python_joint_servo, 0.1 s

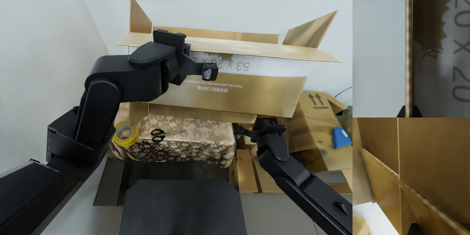R joints 12 37 27 -107 57 -5 40, 482 -279 200, 97 -15 -17, 16 -3 99, 0. L joints 33 -13 -31 127 -21 -60 -52, 538 7 432, 85 -46 -25, -26 4 -97, 4. Torso joints 160. Base. Camera 214 26 653, 49 1 -87, 1 -100 -1
right.servo_j([0.209, 0.646, 0.471, -1.861, 1.000, -0.087, 0.700])
right.gripper.move(0.000)
left.servo_j([0.568, -0.219, -0.540, 2.219, -0.374, -1.043, -0.911])
left.gripper.move(0.004)
torso.move(0.160)
base.move(0.000, 0.000, 0.000)

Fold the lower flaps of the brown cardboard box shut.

right.servo_j([0.207, 0.643, 0.471, -1.867, 1.006, -0.094, 0.701])
left.gripper.move(0.000)
